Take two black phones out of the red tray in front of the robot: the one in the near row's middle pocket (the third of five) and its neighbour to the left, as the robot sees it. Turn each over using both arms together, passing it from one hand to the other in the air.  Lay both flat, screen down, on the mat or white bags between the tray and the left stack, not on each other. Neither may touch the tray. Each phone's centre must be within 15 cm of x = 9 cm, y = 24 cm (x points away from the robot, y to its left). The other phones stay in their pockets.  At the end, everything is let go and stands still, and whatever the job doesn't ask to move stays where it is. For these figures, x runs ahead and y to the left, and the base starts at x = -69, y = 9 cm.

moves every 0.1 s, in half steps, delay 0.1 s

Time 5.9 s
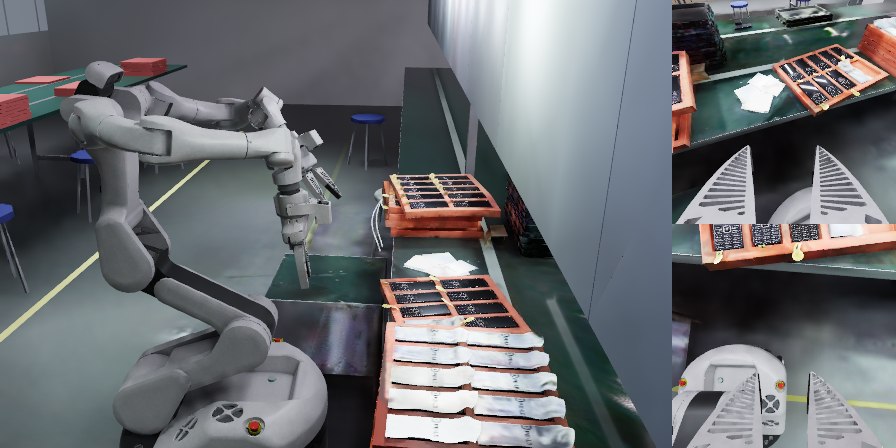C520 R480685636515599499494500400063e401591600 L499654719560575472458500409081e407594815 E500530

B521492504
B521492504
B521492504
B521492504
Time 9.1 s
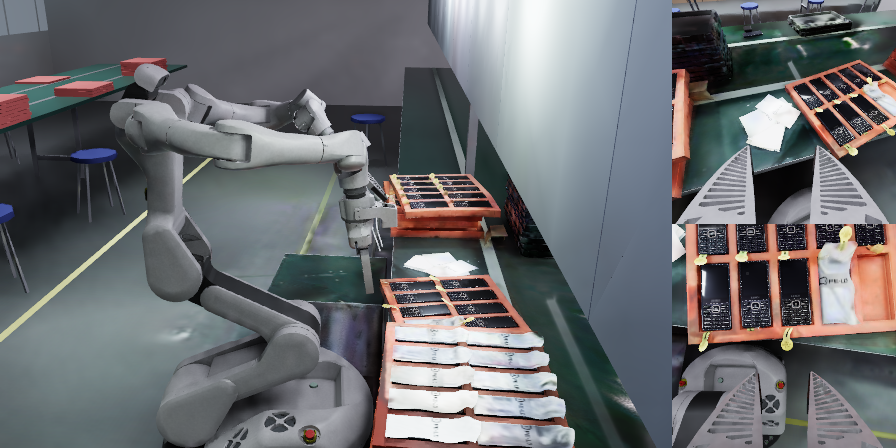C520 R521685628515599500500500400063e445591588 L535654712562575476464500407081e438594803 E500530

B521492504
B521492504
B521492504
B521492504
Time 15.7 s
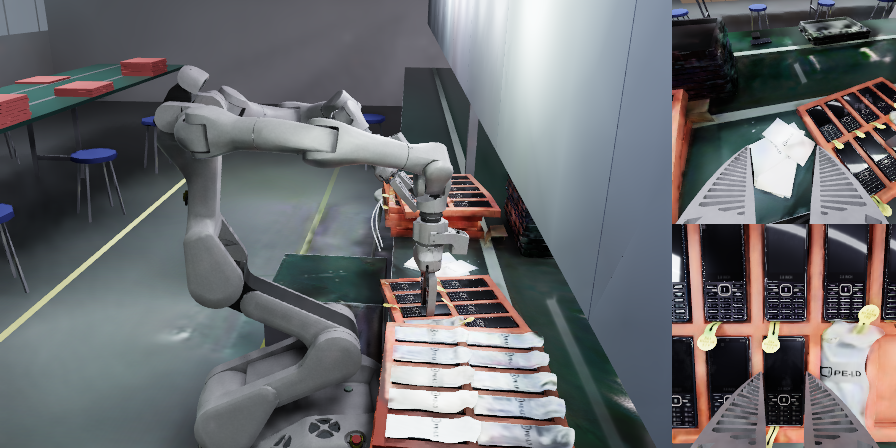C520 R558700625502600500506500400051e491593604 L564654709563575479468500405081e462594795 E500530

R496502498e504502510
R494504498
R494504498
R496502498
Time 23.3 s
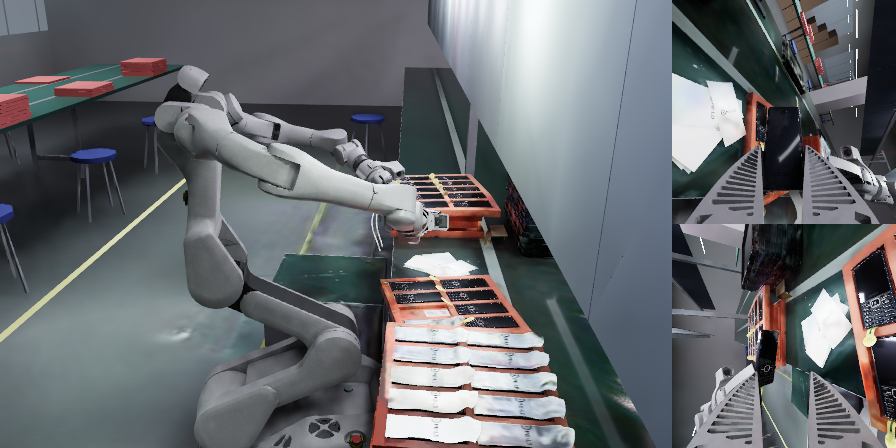C520 R555660674520543588494590457063e469599572 L558659709553538424498411454053e438605805 E500530

R490512455468492502500 L509528557540494492500e482486507
R492516458468492502500e514476507 L507530552540494492500e484496505
R494518460468492502500 L500546548540494496500
R494520464468494502500 L500548544540494496500
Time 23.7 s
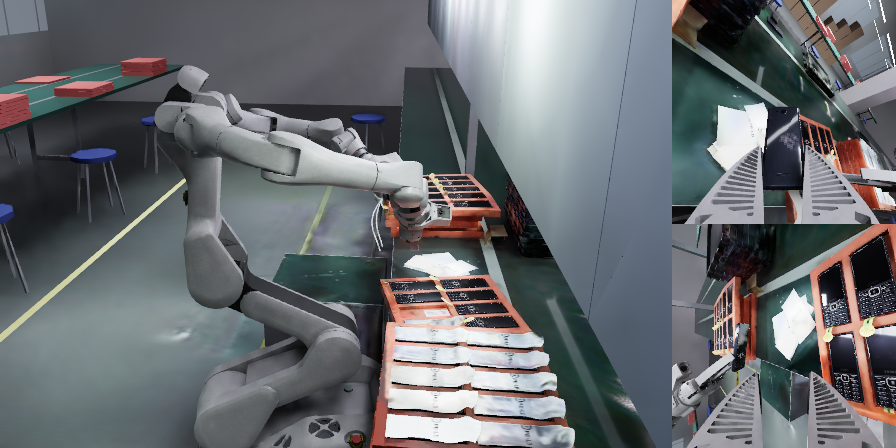C520 R553665664515563576494577437063e471593573 L561666720558555440496429430053e436601807 E500530

R494524464468494502500 L506540546540494494500
R496526466468492502500 L506540542538494494500
R498526468466492502500 L506540538538496492500e504526494
R497530470466492502500 L506544532538496492500e509538488
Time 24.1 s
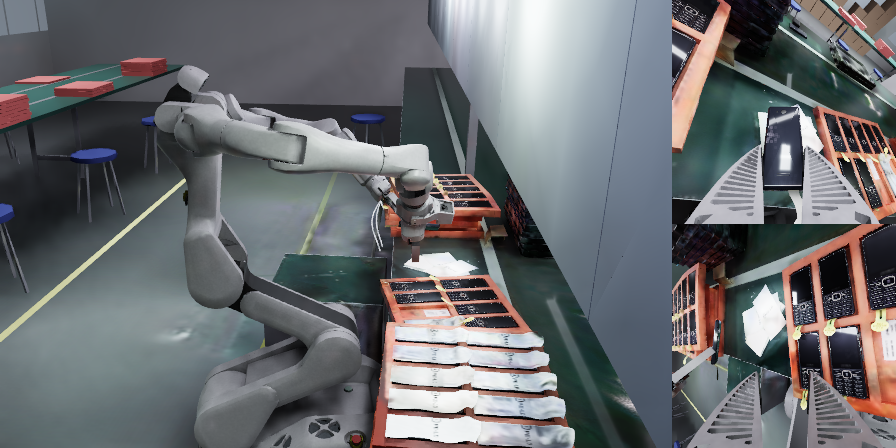C520 R552671655511580560496560420063e475589576 L562675731563567461498452412053e436602806 E500530

R499530472468492502500 L497556524538496496500
R501534474468492504500 L497556520538496496500
R503538478466492504500 L505546518538494494500
R507540482466492502500 L507540512538494494500
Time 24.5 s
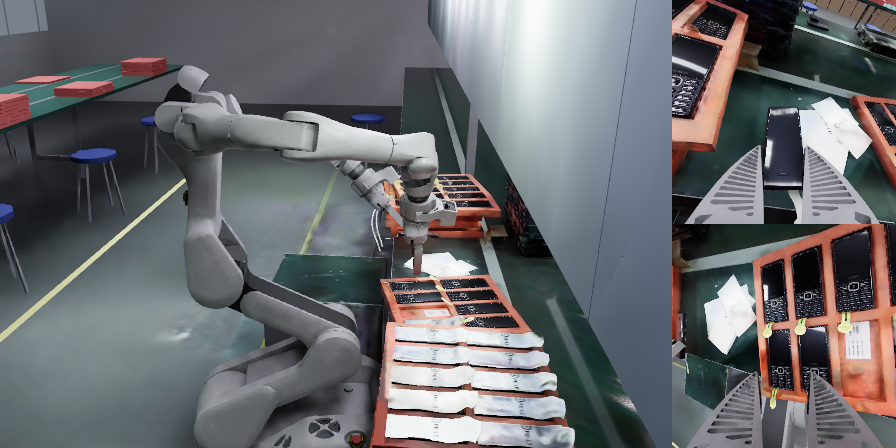C520 R552679648506592540498540408063e481585583 L562687738566573485500480402053e439609803 E500530

R509540486468492502500 L508536506536496494500
R506524494480494501500 L508516498520498495500
R504520500482494501500 L504514492
R502528494478496503500 L504522500
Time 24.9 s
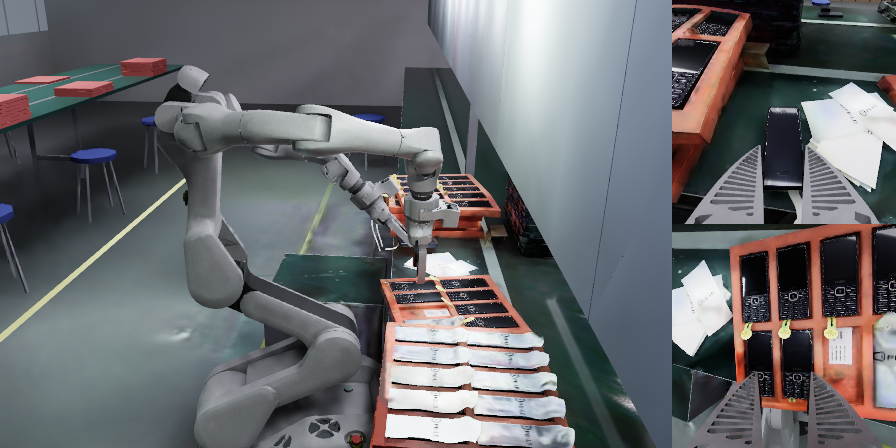C520 R554685645504597522502522402063e487584592 L563694739569572501503499400053e444617799 E500530

R502528498480496503500 L500530500
R500518500488496501500 L498520500
R498516500488496503500 L498512498
R498518496484496503500 L500510498
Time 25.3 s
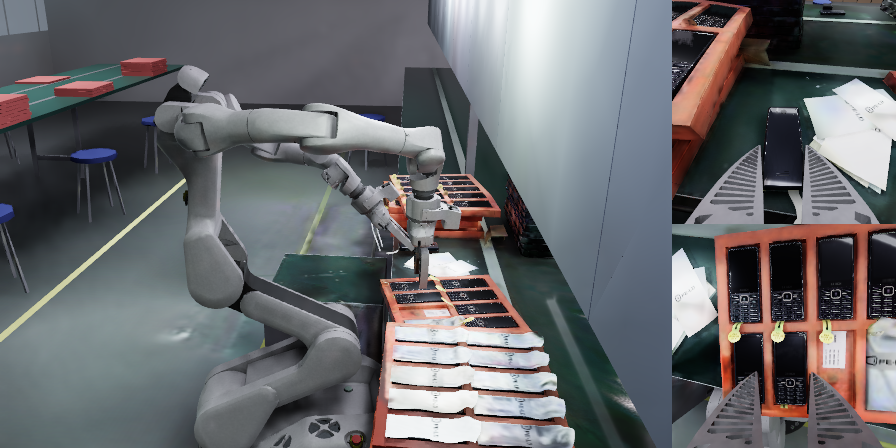C520 R556688644503599511504511401063e490584600 L563698740569572502503499400053e444618798 E500530

R498518502484496503500 L498510498
R498518502486496503500 L498508500
R498516500490496502500 L498508500
R494510502494498502500 L500510500
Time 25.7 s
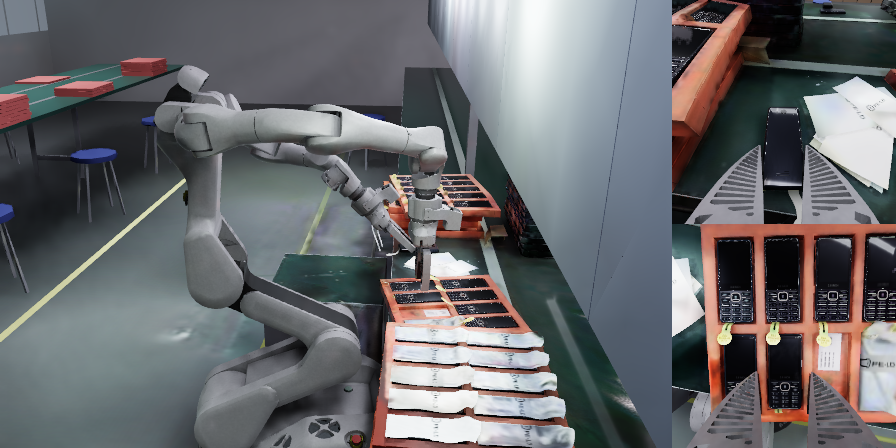C520 R556691643501600501505501400063e493586607 L563699740569572502503499400053e444619798 E500530

R496506498 L500510500
R498504500 L498508498
R496504498 L498508498
R494504498 L498506500
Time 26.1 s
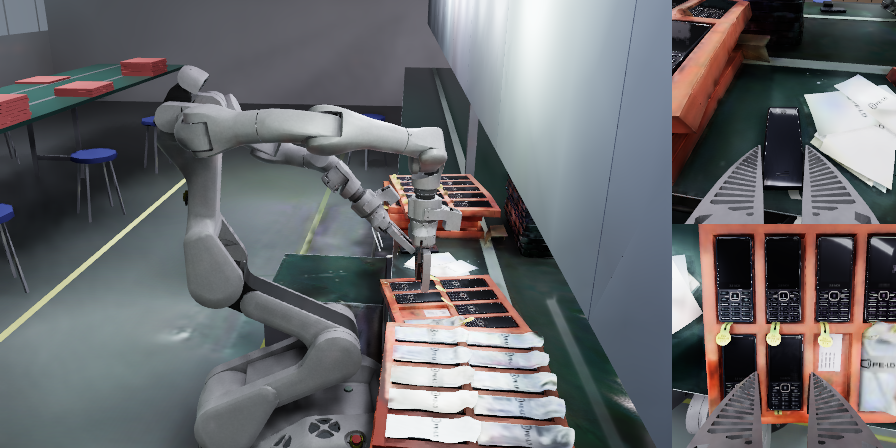C520 R557691643501600499506499400063e493587609 L563701740569572502503499400053e444619797 E500530

R494502498
hold
hold
hold
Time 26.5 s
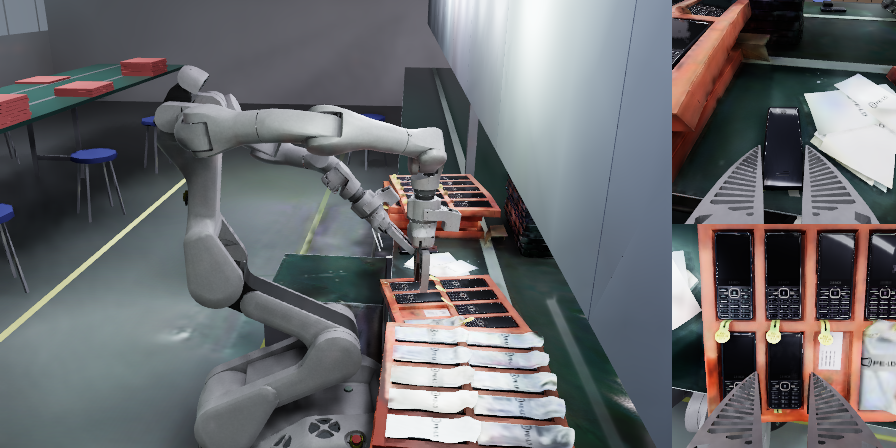C520 R556692643501600499506499400063e493587609 L563701739569572501503499400053e444620797 E500530

hold
R500512498 L500500500500502500514
R500526498500498500500 L500500500500502500511
R500534496 L500500502500500500507
R498534502
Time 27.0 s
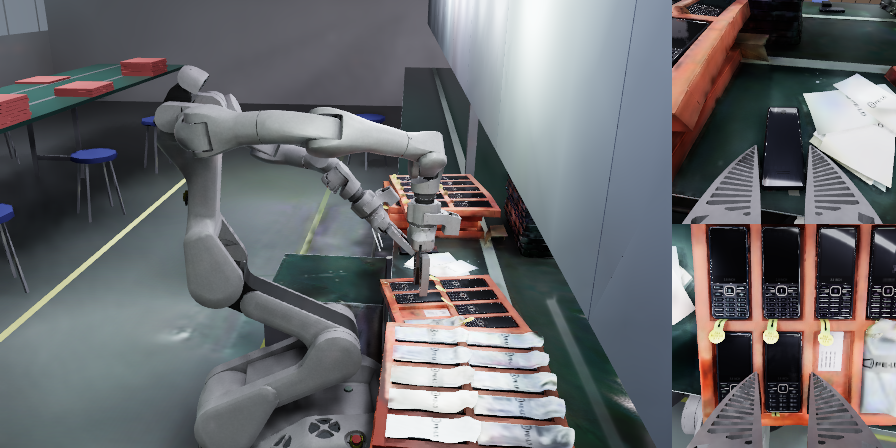C520 R556694642500600499506499400063e493588609 L563701739569572501502499400062e444619797 E500530

R500524502 L494488500
R504516502 L490476500
R506510504 L482454495500508500500
R506508504 L478440491500514500500
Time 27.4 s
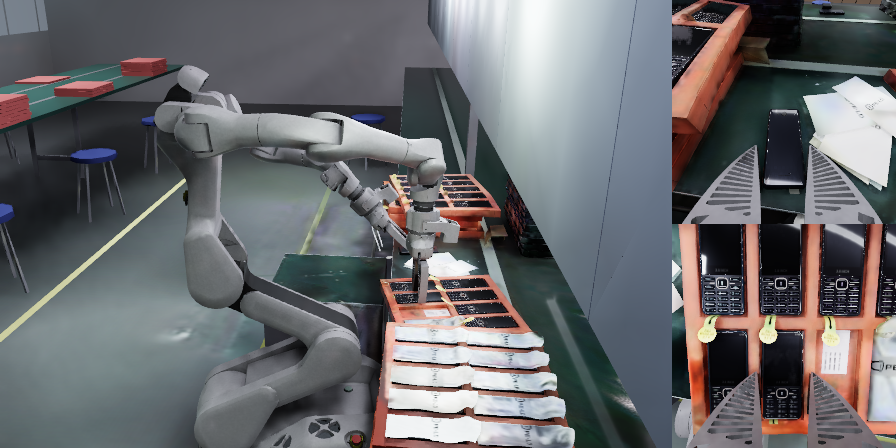C520 R555699642500600499507499400063e493591610 L562698739569572501502499400062e443618798 E500530

R506504504 L486456495500510500500
R504502502 L490460492500510500500
R504502502 L491458486500512500500
R504504502 L493456488500512500500
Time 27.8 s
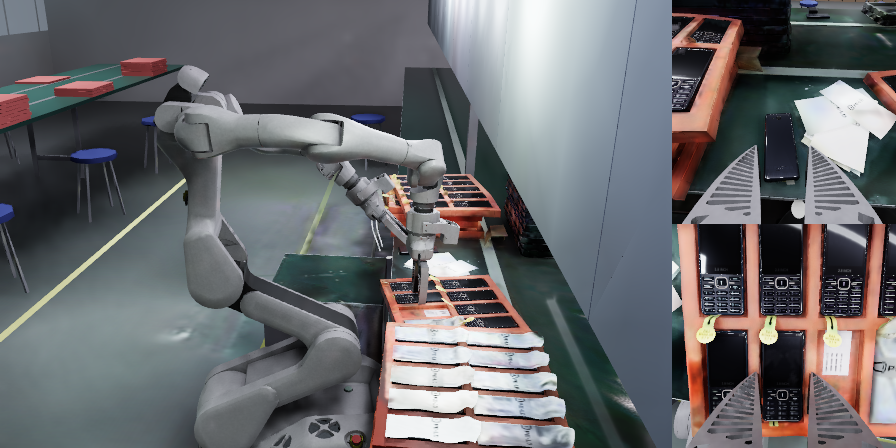C520 R555700642500600499507499400063e493592610 L559690738569572496494499400062e441612802 E500530

R504504502 L493464488498510500500
R504504504 L496474492498508500500
R504504504 L496480492500506500500
R504504502 L498480490500506500500
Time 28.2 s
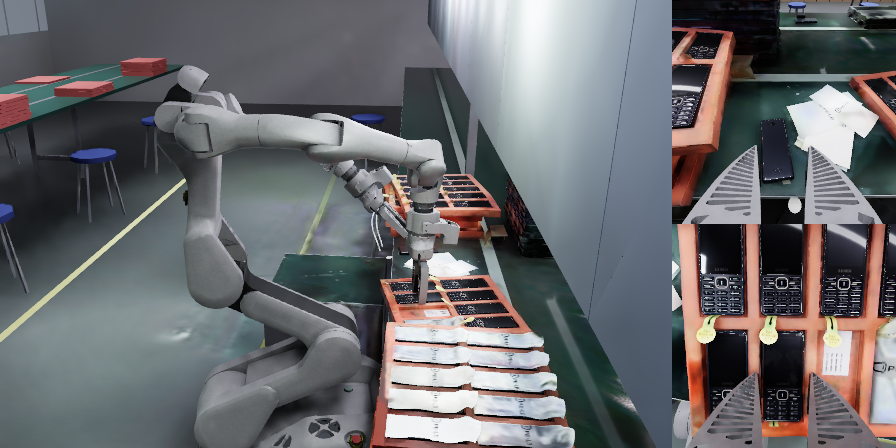C520 R555700642500600499507499400063e493592610 L557684736568572491488499401062e440607804 E500530

R504502502 L499480488498506500500
R504502502 L498480490498506500500
R504504502 L496482490500506500500
R504504502 L496482490500506500500
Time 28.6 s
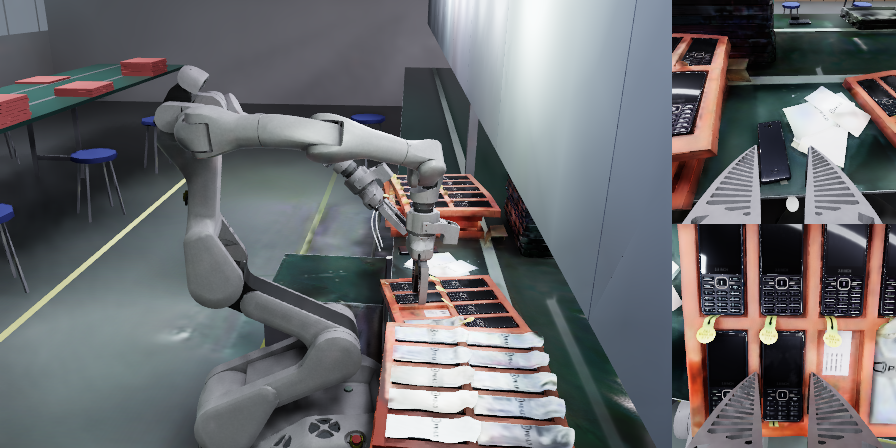C520 R555700642500600499507499400063e493592610 L557682735568572489485499401062e440605804 E500530

R504504502 L498482490
R504502502500498498494 L500488494
R504502502500498498494 L500492494
R504502502500500498488 L498494496
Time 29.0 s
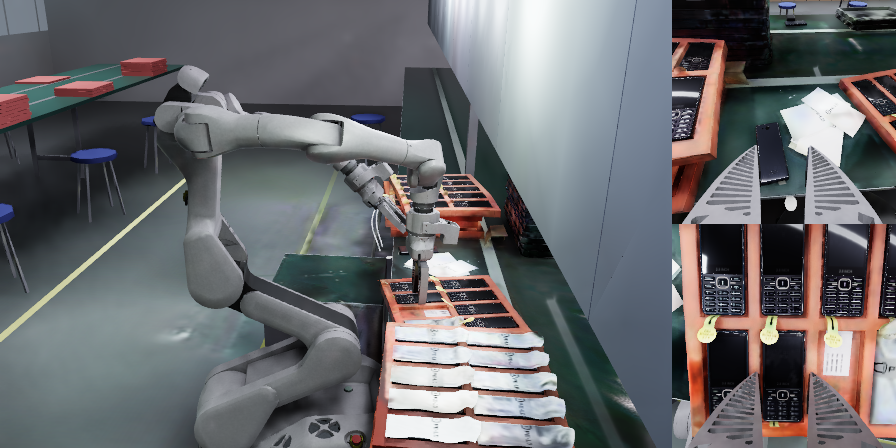C520 R555700643500600499507499400061e493592610 L557680734568572488483500402062e440604805 E500530

R504500500500500498488 L500494496
R504498500500500498488 L500496496
R504498500500500498488 L500496496
R504498500500500500494 L500496498
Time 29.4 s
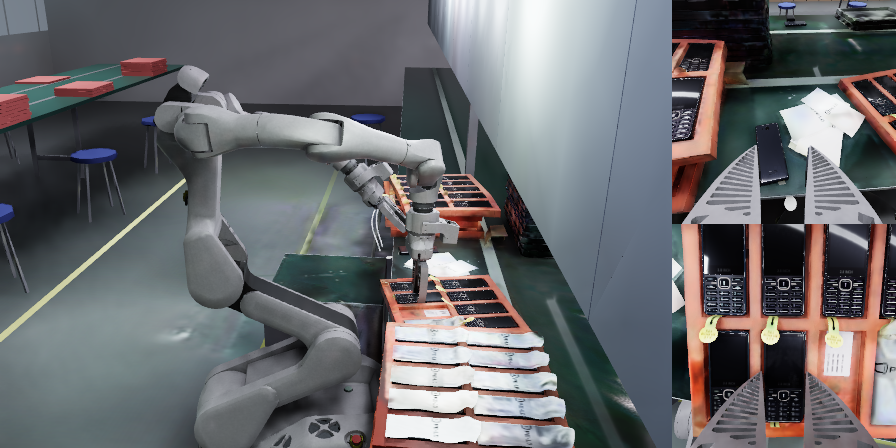C520 R555700643501600500507499400051e493591609 L557680734568572488483500402062e440604805 E500530

R504498500500500500494e500508506
R502500502500500500494
R500502500500500500504
hold
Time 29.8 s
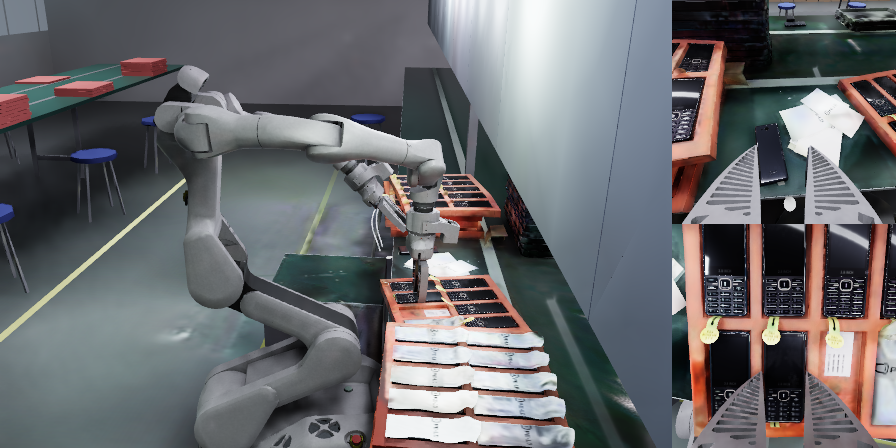C520 R555700643500600500507500400051e493592610 L557679734568572487482499402062e440604805 E500530

hold
hold
hold
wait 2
R500486500 L496490494484502503514
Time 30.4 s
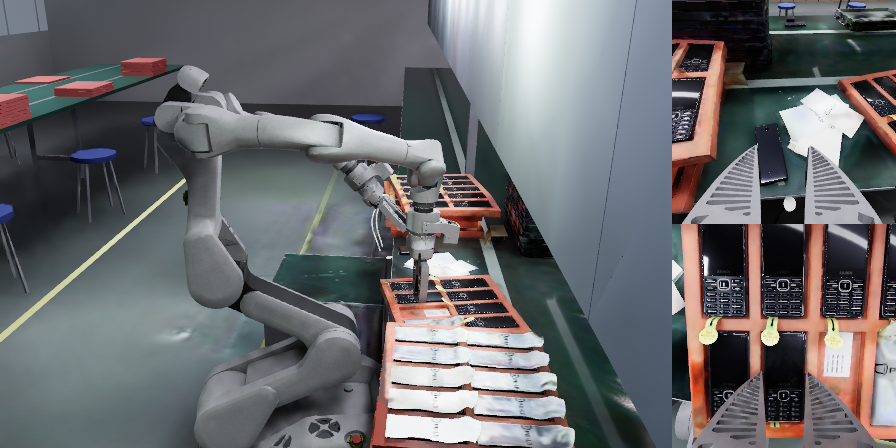C520 R555700643500600500507500400051e492592609 L557679734568572487482499402062e439603805 E500530

R500470500 L495482488470504507514
R500454506518502497500 L496482498468500508508
R502448510534506496500 L494484496467498510500
R508442504540510496500 L498478490465500510500e478498505
